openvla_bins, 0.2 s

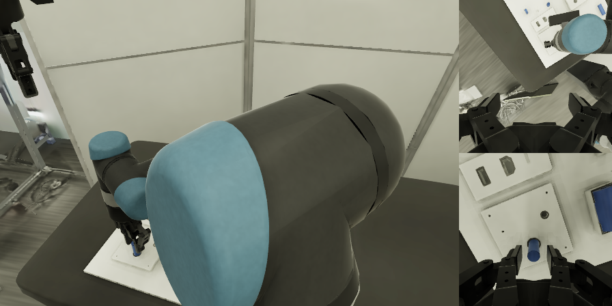R -235 219 778, 0 82 58, 77 37 -52, 33. L -365 -122 561, -1 81 59, 63 46 -62, 85. Camera 700, 0 -80 -60

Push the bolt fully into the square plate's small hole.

135 110 118 128 139 135 98 128 128 128 128 128 128 255
